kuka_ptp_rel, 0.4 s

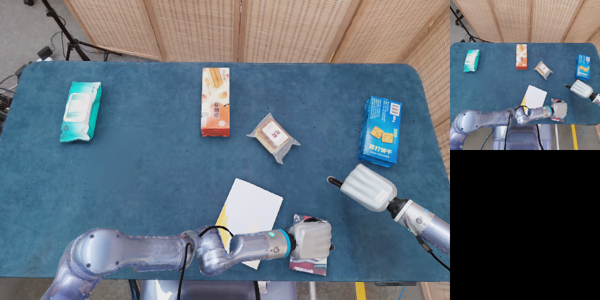R joints 35 -82 -17 -30 -108 83 12, 426 -346 85, 9 19 -98, 45 87 21, 59, tips -30 83 127, -46 133 146, -40 75 88, -58 70 83, -71 71 70. L joints -93 -112 -24 -65 72 13 44, 293 -227 59, 7 -2 -100, -5 -100 2, 97, tips 6 70 139, 17 157 145, 25 77 92, 37 78 76, 51 81 62. Camera 221 -24 843, 37 0 -93, 2 -100 0

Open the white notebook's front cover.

R: GRIP(62.3)
L: PTP_REL {A1 4.61, A2 6.32, A3 3.90, A4 -5.99, A5 -7.01, A6 2.32, A7 -1.35}
L: GRIP(87.0)
L: SET_thumb({thumb_x -0.2, thumb_y 2.8, thumb_z -1.5})
L: SET_index({index_x 0.7, index_y -3.9, index_z 0.9})
